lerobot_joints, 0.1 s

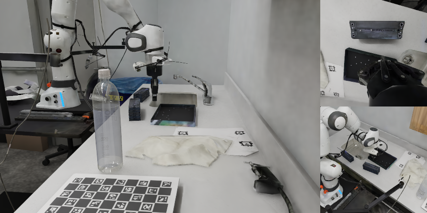R joints 12 11 -18 -140 7 152 -23, 478 -61 76, -2 0 -100, -19 98 0, 3. Camera 635 -1264 387, -10 95 -28, 99 11 -1
{"j1.pos": 12.0, "j2.pos": 11.4, "j3.pos": -18.2, "j4.pos": -140.4, "j5.pos": 7.1, "j6.pos": 151.6, "j7.pos": -22.9, "grip.pos": 3}

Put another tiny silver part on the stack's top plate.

{"j1.pos": 13.0, "j2.pos": -0.2, "j3.pos": -20.2, "j4.pos": -151.0, "j5.pos": -0.8, "j6.pos": 151.9, "j7.pos": -16.8, "grip.pos": 1}
